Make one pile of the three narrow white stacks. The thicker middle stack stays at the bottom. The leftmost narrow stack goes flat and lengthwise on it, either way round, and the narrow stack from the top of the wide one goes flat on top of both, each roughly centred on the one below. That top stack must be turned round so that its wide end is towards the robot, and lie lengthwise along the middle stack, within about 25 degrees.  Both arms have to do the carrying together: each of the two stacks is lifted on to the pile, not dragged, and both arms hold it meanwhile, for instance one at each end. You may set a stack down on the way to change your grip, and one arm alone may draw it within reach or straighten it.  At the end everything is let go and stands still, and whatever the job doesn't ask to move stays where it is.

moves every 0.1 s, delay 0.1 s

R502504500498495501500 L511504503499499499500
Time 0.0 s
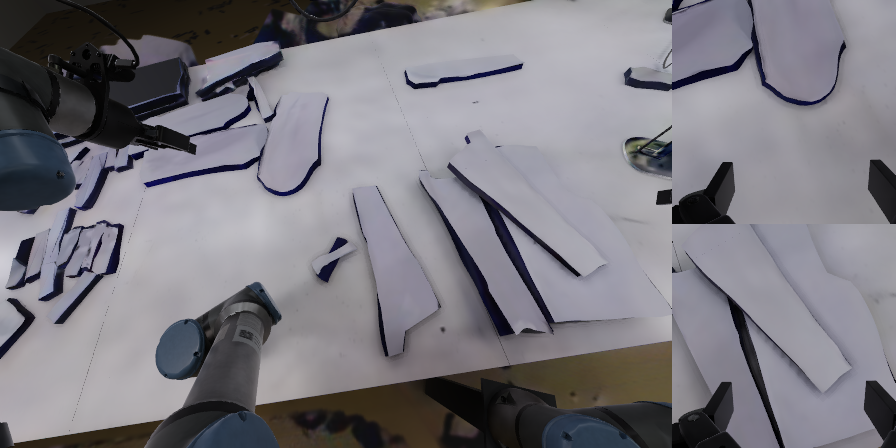C561 R627590301512589544598497478087 L406586348508587548598503479087

R503508500496490501500 L522508505497498499500
R507515500492481502500 L544517511495496497500
R509519500489476502500 L557522514493494496500
R512523499487472501500 L570527517492493495500
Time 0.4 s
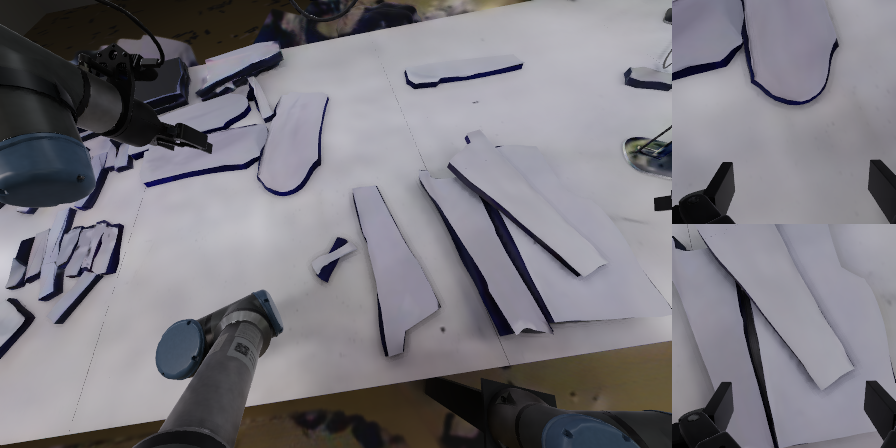C561 R628593301504592539600498494087 L416590351508589545598500482087

R511524499487471500500 L572527517492493495500
R512525499487470498500 L573526518493493495500
R512525500486470498500 L573526519493493495500
R512524500487471496500 L573526519493493495500
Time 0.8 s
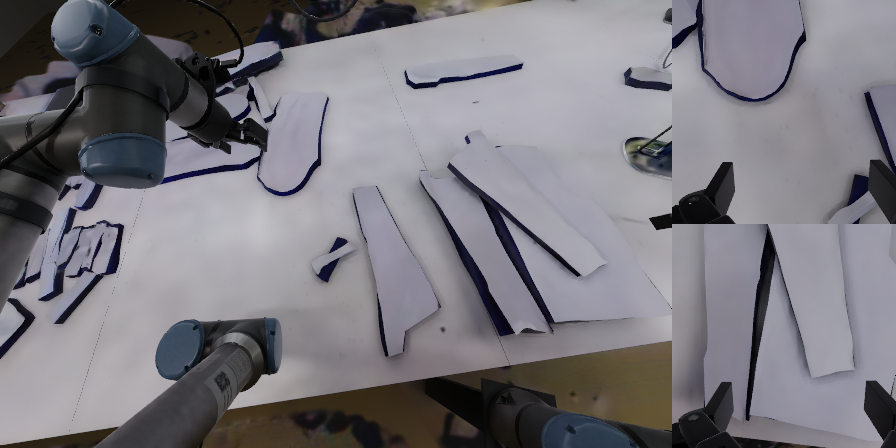C561 R632602301493597522595500531087 L442600357511592537599492492087

R512524499488472496500 L573526519493493495500
R513525499489472494500 L573526518494493494500
R514525499489472493500 L573527518494493494500
R513524500490472492500 L573527518494493494500
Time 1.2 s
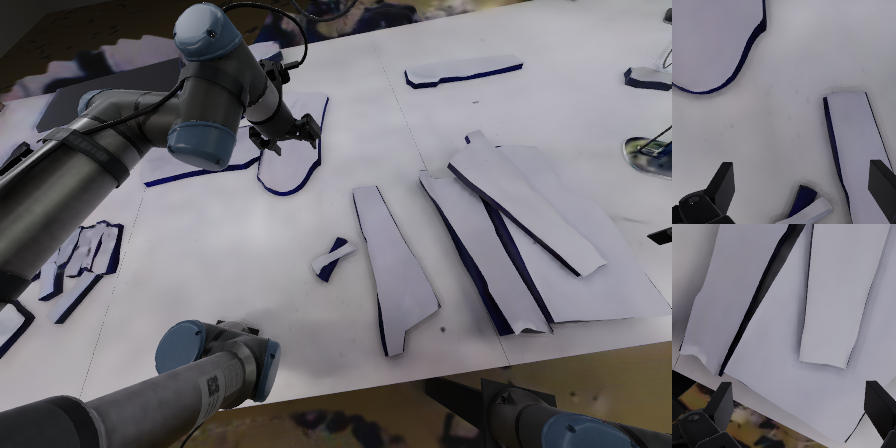C561 R637612300495600504578502563087 L469609364514594530599484502087

R513524500491473492500 L574527518494493494500
R513525500492474491500 L574526518494494494500
R513526499492474490500 L574526518495494494500
R513525500493474490500 L574526519495494494500
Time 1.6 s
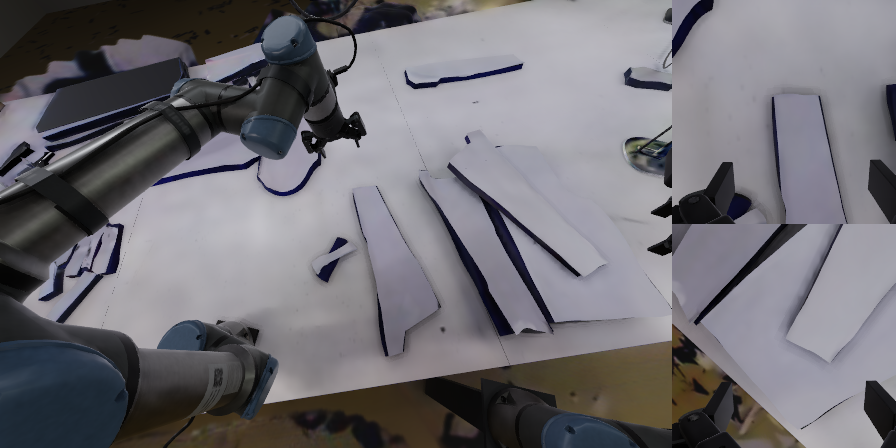C561 R642621300506600493552503585087 L496619370519595524597477511087

R513525500494474490500 L574527519495493494500
R514525501496475490500 L574527519495494494500
R513525501496475489500 L574527518495494494500
R513524501497476489500 L574528518496495494500
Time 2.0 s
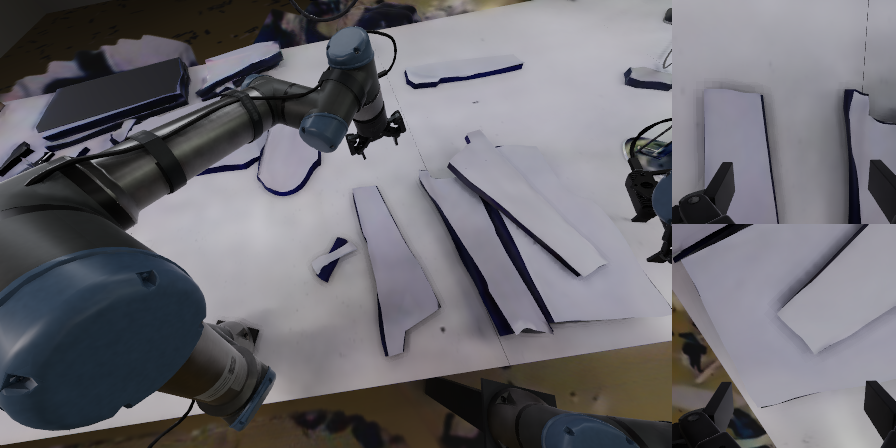C561 R647630300522597491522504597087 L523629377525595520594471521087

R513524501498476489500 L574528518496494494500
R513524500499476490500 L574527518496494494500
R513524501500476490500 L574527518496494494500
R513524501500477490500 L574527518497495494500
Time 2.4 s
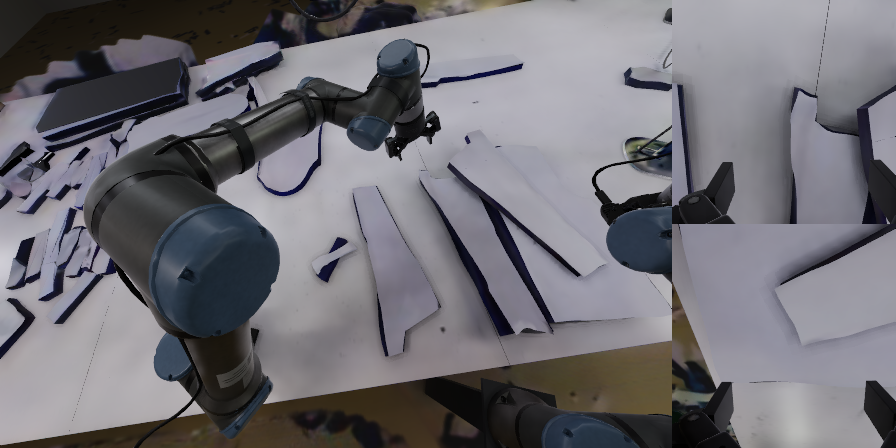C561 R652639301537593497492506600087 L550639384531594517589466529087

R513524501501478489500 L574528518497495494500
R512523501502479490500 L570526517497495494500
R511522501502480491500 L567525516497495494500
R509516501502486494500 L549519511498496496500
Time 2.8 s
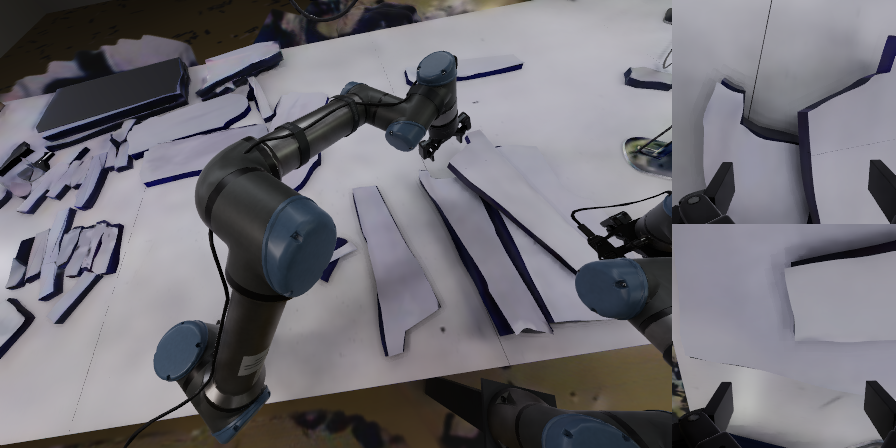C561 R656647301548587511466507594087 L576648391537592516584460536087

R506511500501490496500 L535514508498498497500
R503505500501496498500 L515507503
R501503500 L508504502
L501502499
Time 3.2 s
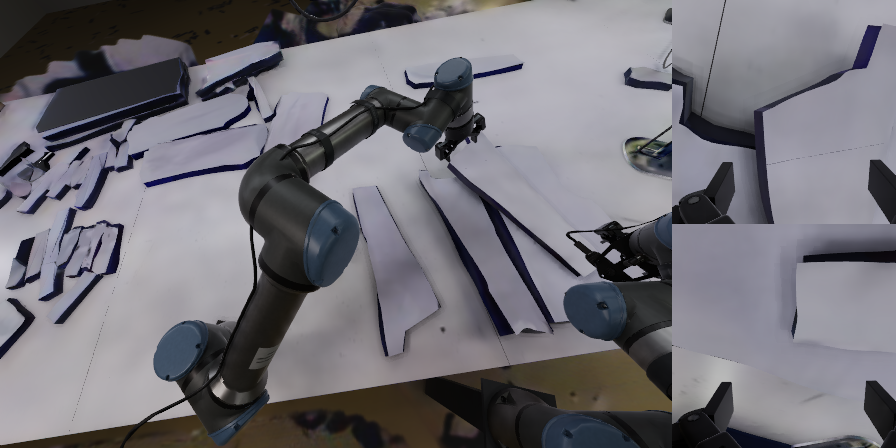C561 R658651301550584518456507589087 L587652394540591515582458539087

hold
hold
hold
hold
R499508499500500500460 L500508500500500500460
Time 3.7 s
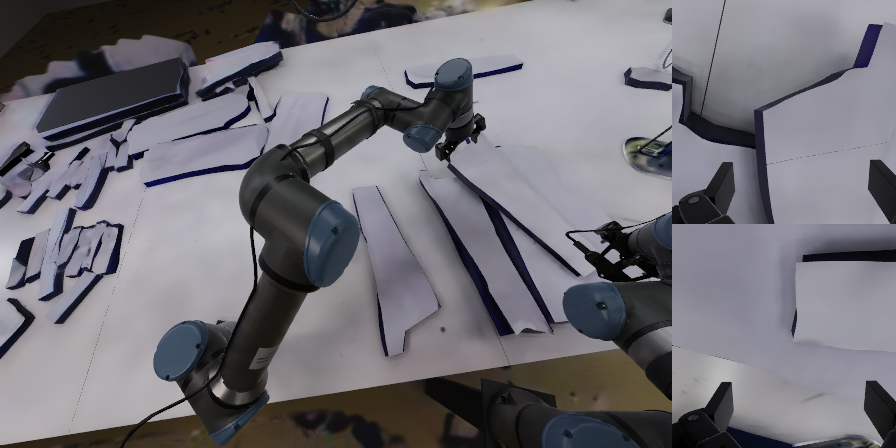C561 R658651302551584518456507589087 L588653394540591515582458539087

R498516499500500500460 L499517501500500500460
R497528499499500500460 L498529501499500500460
R497534500499500500474 L498535501499500500476
R498531499500500500490 L498531501499499500493
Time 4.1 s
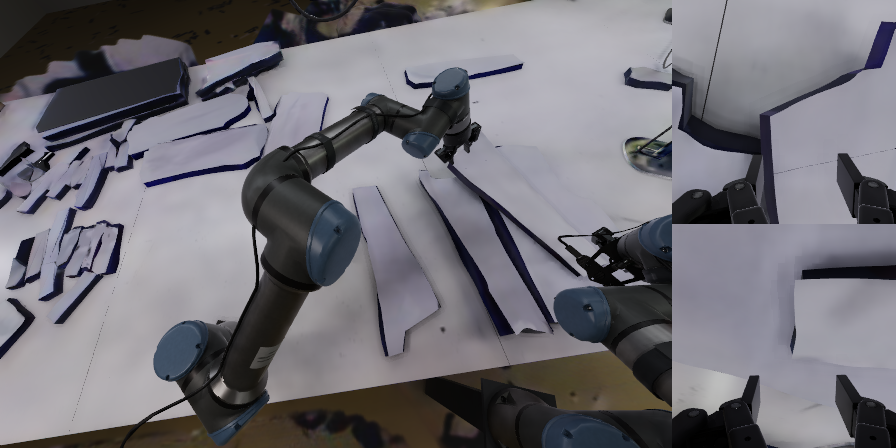C561 R657658301551584518456508589049 L587659394540591514582458539049

R499524499 L499524500
R500514500 L499516501
R500511500 L499512501
R500505500500500500460 L499507500500500501460
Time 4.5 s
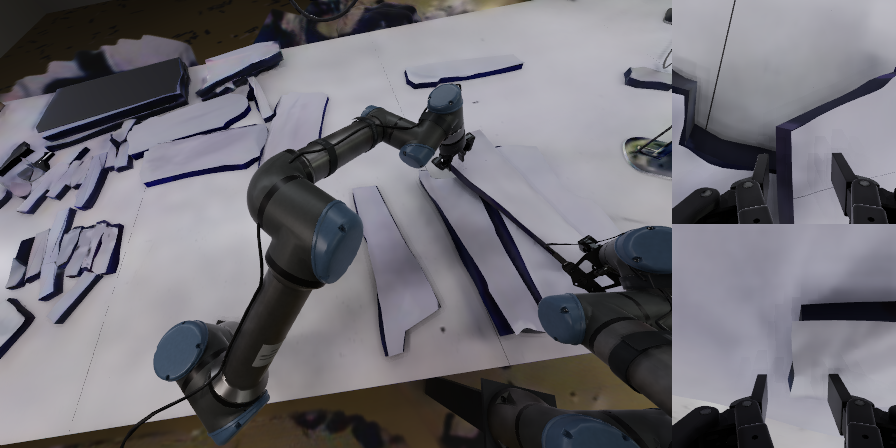C561 R657666301551584518456507589043 L587667394540591514581458540044

R500502500500500500460 L499504500500500501460
R500500500499500500460 L499502500500500500460
R500501499499500500474 L500500500500500500475
R500500500500500501489 L500500500500501500490
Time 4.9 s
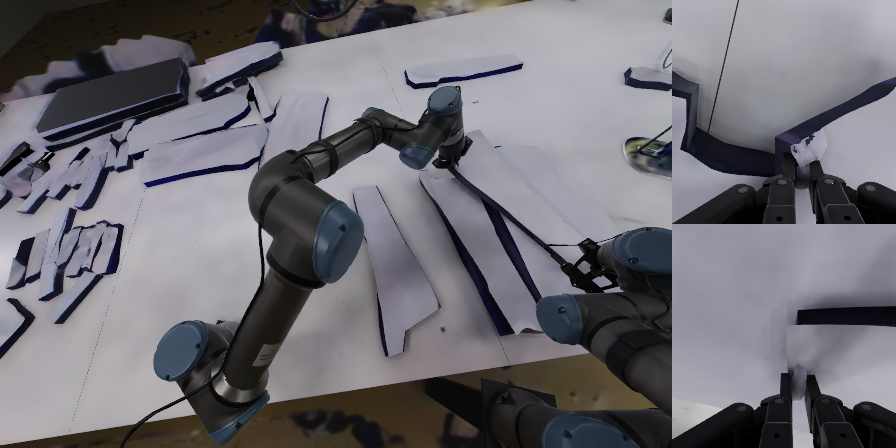C561 R657667301551584517456508589010 L587669394540591514581458540010

R500500501500500500489 L500499500500501500491
R500500501500500500489 L501500500500500500491
L501500500500500499491
hold
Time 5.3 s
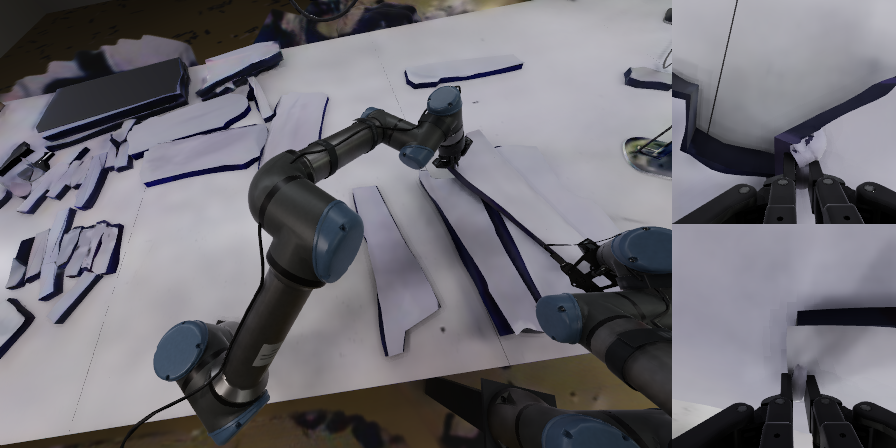C561 R657667301551584517456508589010 L587668394539591514582458540010

hold
hold
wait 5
R500488500 L500489499
R500478500 L500478499501500501491
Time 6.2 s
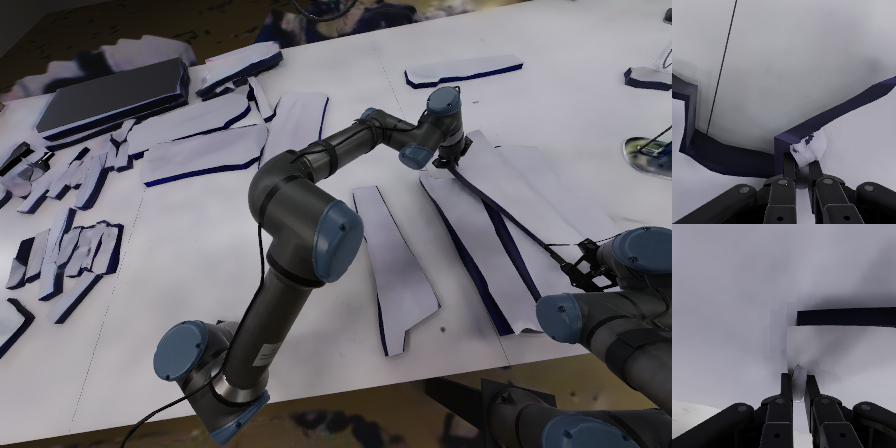C561 R657667301551584517456508589010 L587668394540591514582458540010

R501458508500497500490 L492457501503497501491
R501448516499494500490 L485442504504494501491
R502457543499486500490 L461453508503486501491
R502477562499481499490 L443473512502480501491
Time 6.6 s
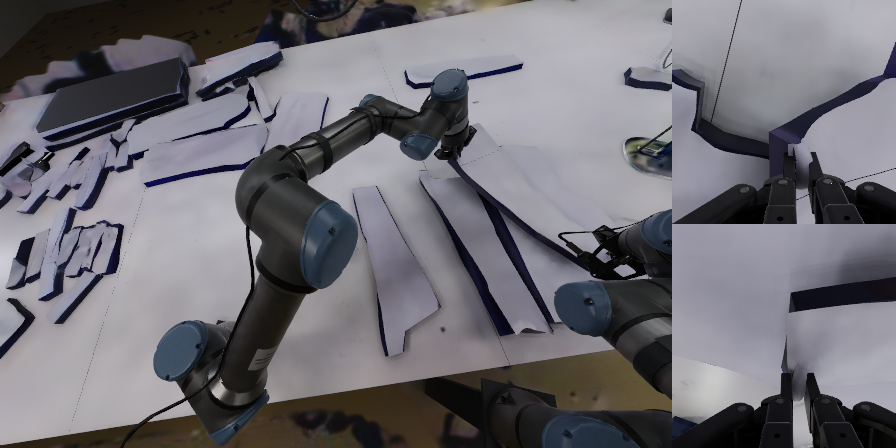C561 R657652306549585520451508587007 L584655394538591518580458542007

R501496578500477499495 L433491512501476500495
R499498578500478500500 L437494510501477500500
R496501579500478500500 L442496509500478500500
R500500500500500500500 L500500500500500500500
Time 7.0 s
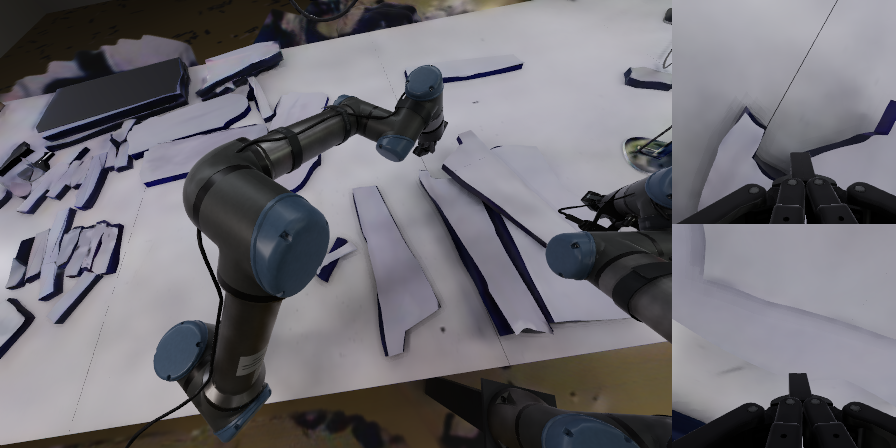C561 R657649333542584533429508570000 L562651397531591529566458563000

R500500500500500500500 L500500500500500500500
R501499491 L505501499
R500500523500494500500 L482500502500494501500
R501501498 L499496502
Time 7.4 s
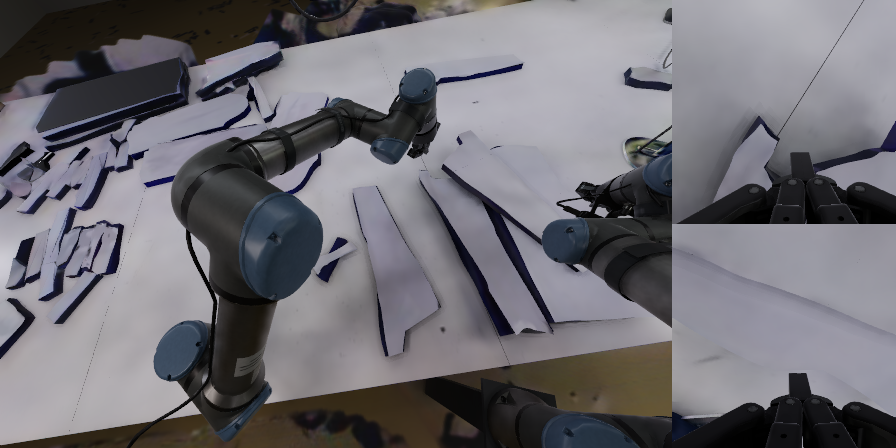C561 R656648337541585535426508567000 L559651397529591529564458565000

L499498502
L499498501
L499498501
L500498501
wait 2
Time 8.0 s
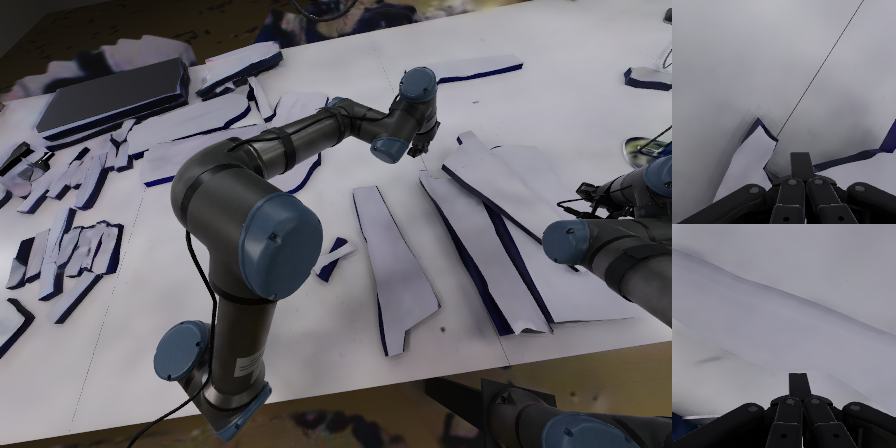C561 R656648337541584535427508567000 L559651398529591530564458565000

hold
hold
R498500498500506502540 L502500502501503501540
R497500495500511503540 L505499503502507502540
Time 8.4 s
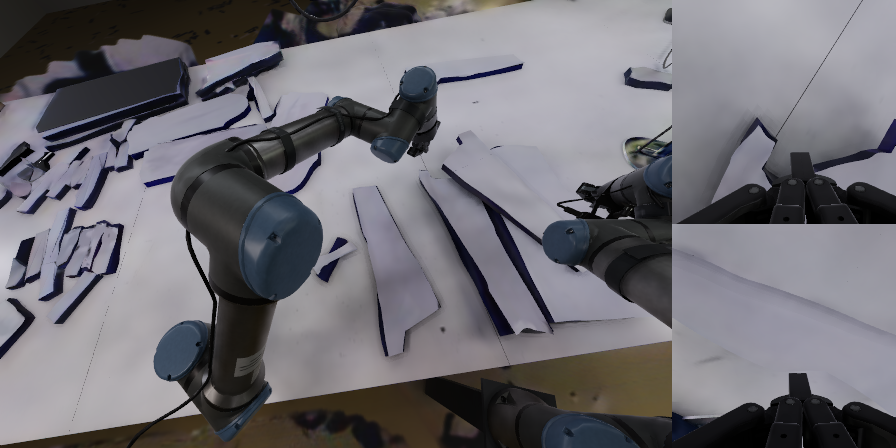C561 R657649336541585534427508568000 L559651398529591530564458564001

R493499491501522507540 L511499506505514504540
R491499488502528508540 L515502507506518506540
R489499485504535510540 L519503509509522506540
R488500484505536510540 L520503510509523506540
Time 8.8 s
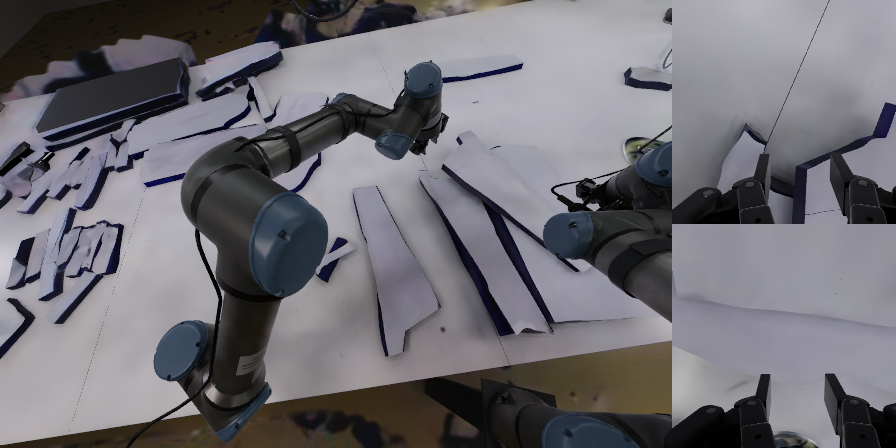C561 R654649332542588524449501586045 L563650400530590531576458549049

R488499484506537510536 L521503511510524505532
R487499484507537510523 L522503511510523505518
R487499483509537508510 L522504511511523503505
R486500482510537507500 L523503511511523502500
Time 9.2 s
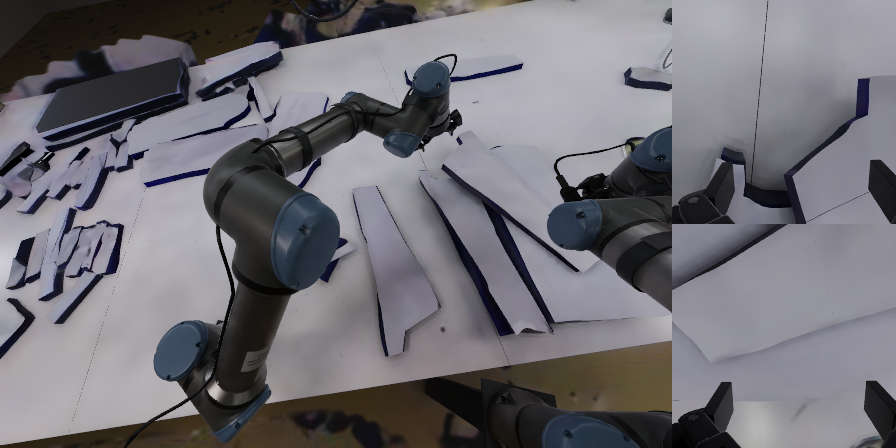C561 R650649325538592510500489599087 L571650405534588533590459515088

R486501482510537506500 L523503512511524501500
R486502481511537505500 L524503513511524501500
R485502480511537503500 L524503513511524500500
R485502479512537502500 L525503513511523499500
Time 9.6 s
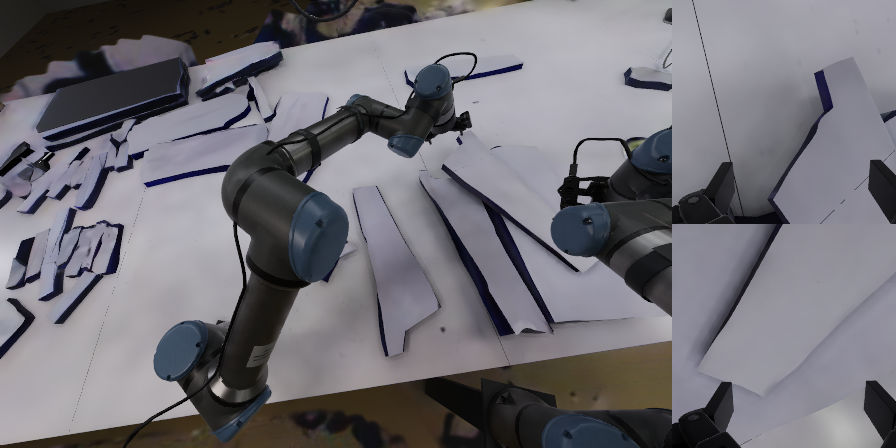C561 R645649319536593506541478589087 L579650408543584534590460486088

R486503480511535500500 L524503513510522498500
R487504481510532499500 L523504513510520498500
R490506486507523499500 L517504510507515498500
R493507490505516499500 L511505507505510498500
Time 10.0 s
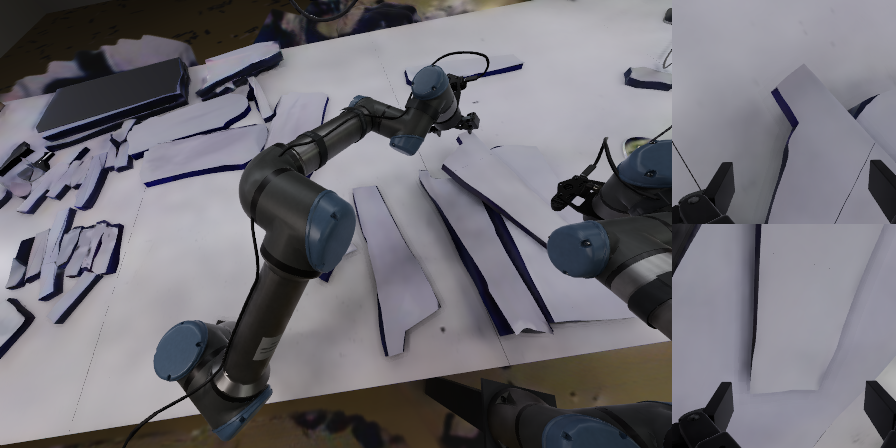C561 R641650312538593503574468560087 L587650413553578532582462457088

R496506496502507499500 L505504503501504499500
R498502499501503500500 L502504502
L500503500
L500504500
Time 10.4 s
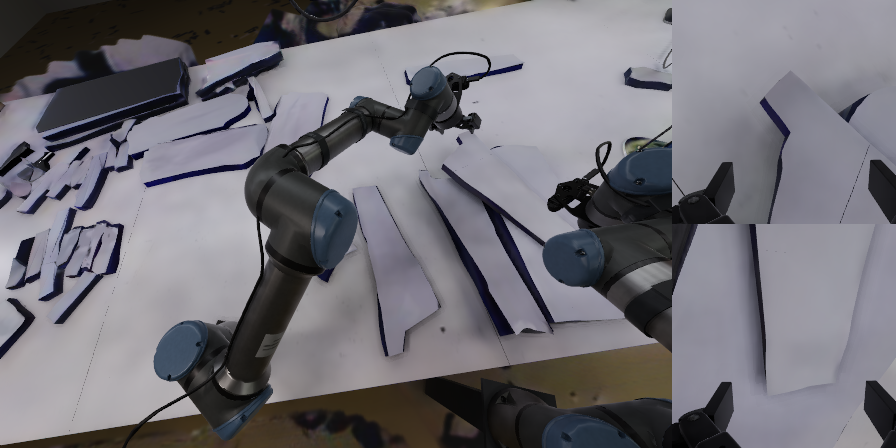C561 R639652310539592502579466551087 L589650414556577530579462451088

L500503500
L500503500
L500503500
hold
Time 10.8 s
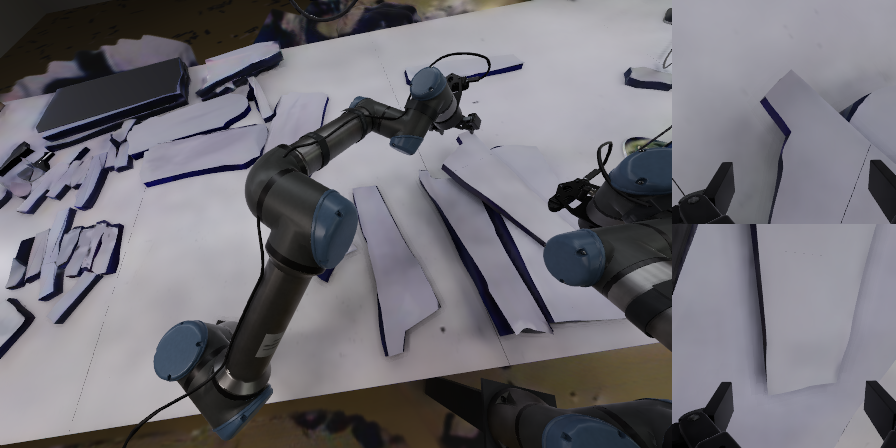C561 R639652310538592502579466551087 L589650414556577530579462451088

hold
hold
hold
R500509501500500500460 L501509499500500500460
R500518502500500500460 L502518499499500500460
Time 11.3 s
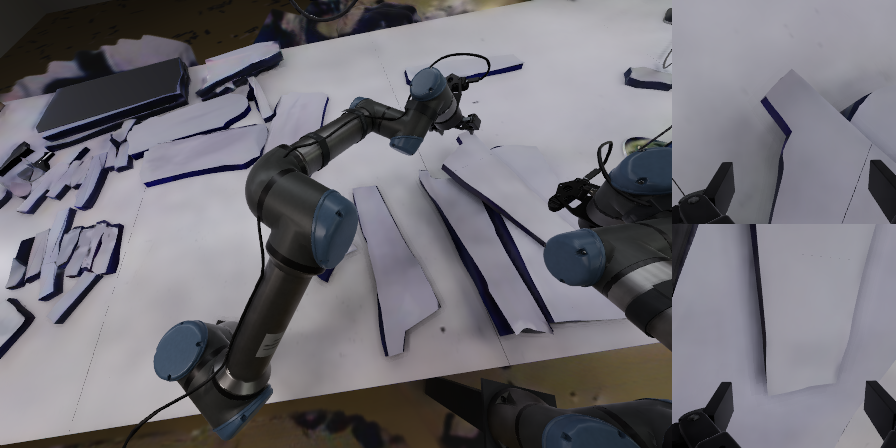C561 R639652310538592502579466551086 L589651414556577530579462451087

R500531501500499500460 L502530498498500499460
R500536501500499500475 L502536498498500499476
R501533499500499500490 L501532499499500499493
R501526499 L500525500
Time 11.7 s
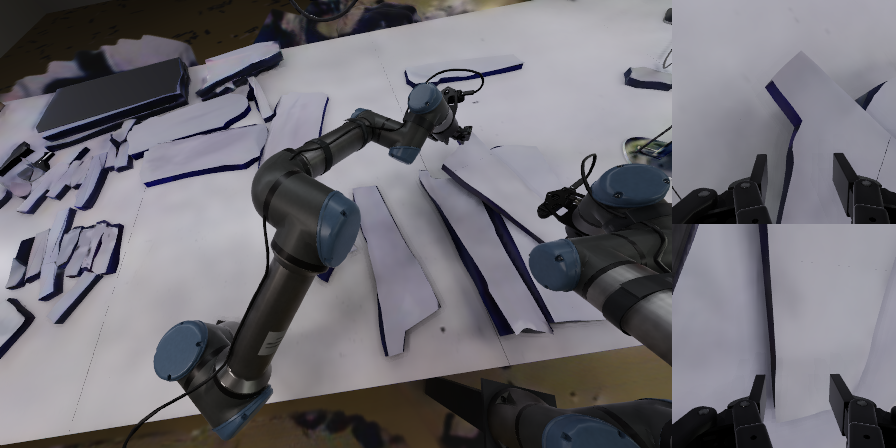C561 R639662311538592503579466551045 L590661413557577529578460452045

R501517498 L499516500
R500512499 L499512500
R500506499499501500460 L500506501500500500460
R500503499499501500460 L500502500500500500460
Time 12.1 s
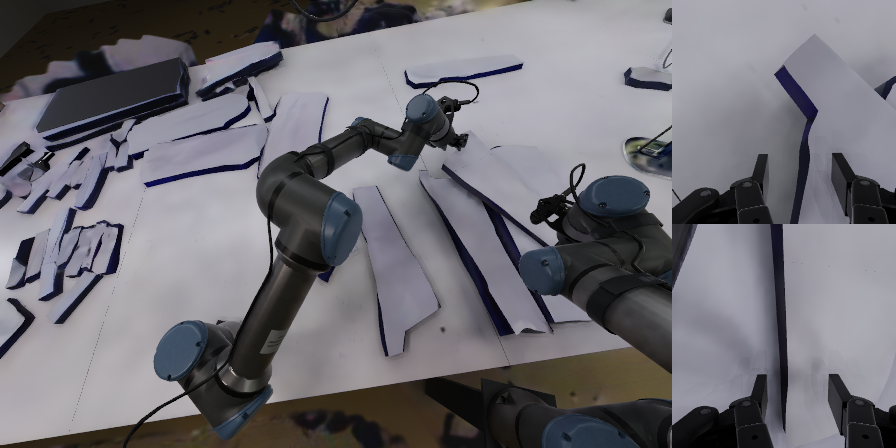C561 R639668311538592503579466551042 L590668413557577529578460452043

R500501499500500500460 L500500500500500500460
R501500499500500500473 L500499500500500500475
R501501499500500500489 L500498501500500500491
R501501499499500500490 L500498501500500500491
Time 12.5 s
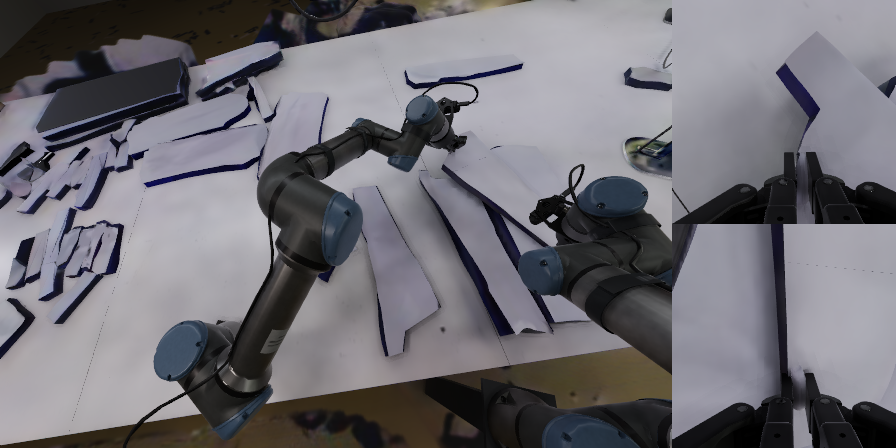C561 R639668311538592503579466551010 L590668413557577529578460452009

R500501499500500499490 L500498501500500500491
hold
hold
hold
